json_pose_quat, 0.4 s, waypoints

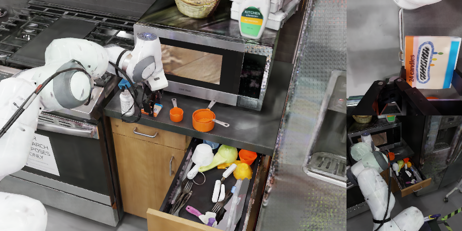R 779 50 32, 9 1 -100, 99 9 9, 64. Camera -221 -540 981, 68 34 -65, 45 -89 0
{"arm": {"position": [0.779, 0.050, 0.032], "rotation": [0.029, 0.675, 0.737, 0.034], "gripper": 0.064}}

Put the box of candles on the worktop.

{"arm": {"position": [0.792, 0.050, 0.012], "rotation": [0.031, 0.684, 0.728, 0.037], "gripper": 0.024}}
